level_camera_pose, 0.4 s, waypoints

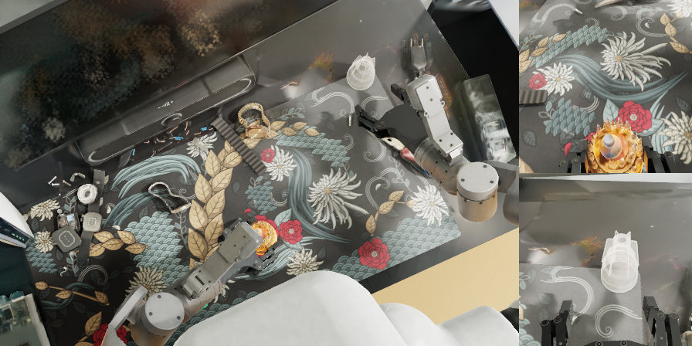R 206 1089 402, -47 47 75, 85 1 52, 69. L 4 1114 169, 60 56 57, 69 0 -73, 50. Camera 1149, 0 97 24, 100 0 0
R552772350453547575585501552069 L501778292560556557569500427050

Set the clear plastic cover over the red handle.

R554772354459550576588500548070 L501778292560556557569500427008
